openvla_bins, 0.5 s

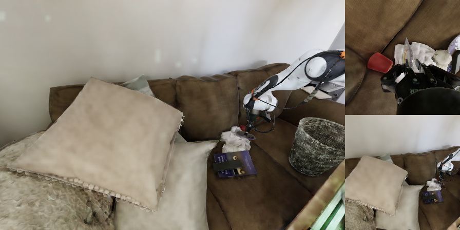R 537 131 1108, -14 89 43, -44 33 -83, 32. Camera 944, 6 -82 -57

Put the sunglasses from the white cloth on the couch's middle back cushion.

128 128 128 128 128 127 1
